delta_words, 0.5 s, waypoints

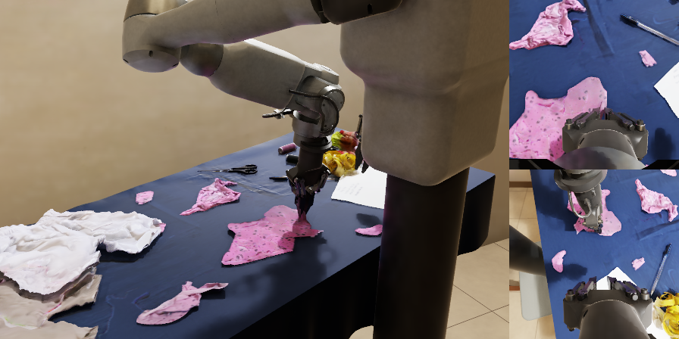R 234 534 1287, -33 93 -19, -50 0 87, 23. L 102 611 1213, -8 98 16, 87 -1 49, 11. Camera 625, 0 39 92, 100 0 0

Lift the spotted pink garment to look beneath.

R tipaway 0 close 1 L left 23 up 104 near 22 tipaway 8 cw 15 tipright 18 close 11
